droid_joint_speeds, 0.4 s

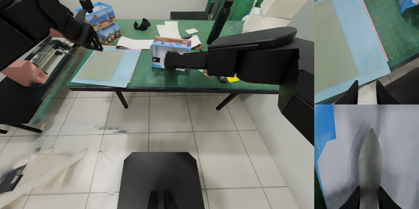R joints -74 9 109 -57 -31 -5 53, 773 -68 29, 77 -16 -61, 60 -12 79, 21. L joints 68 -54 -61 98 76 10 -73, 628 267 205, 44 -24 -87, -48 -88 0, 22. Torso joints 106. Base. Camera 216 26 438, 51 0 -86, 0 -100 0

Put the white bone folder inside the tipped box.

[0.01, 0.00, 0.00, 0.01, -0.01, 0.00, 0.00, 0.84, 0.00, 0.00, 0.00, 0.00, 0.00, 0.00, 0.00, 0.78, 0.000, 0.000, 0.000, 0.000]
